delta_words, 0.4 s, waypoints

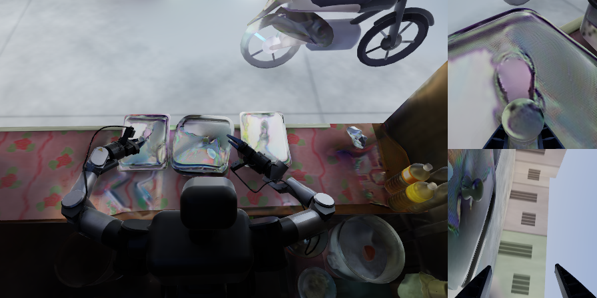R 54 1076 647, -74 4 67, -14 -99 -10, 59. L -415 1183 692, 44 55 71, 85 0 -52, 22. Camera 1292, 2 88 48, 100 -2 0

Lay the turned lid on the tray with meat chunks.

R right 0 open 1 L left 1 down 4 tipaway 1 close 22
